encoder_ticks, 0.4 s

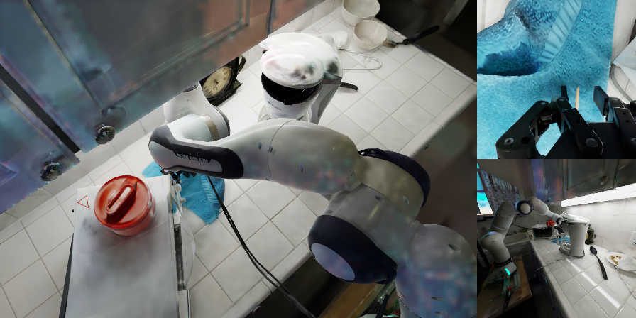R joints -4 36 9 -88 12 121 -12, 688 102 28, -6 27 -96, -17 94 28, 40. Camera 276 236 907, 34 -31 -89, -68 -73 -1
2000,2457,2155,1041,2183,3427,1914,40

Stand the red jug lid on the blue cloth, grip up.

2000,2389,2142,976,2181,3447,1925,40
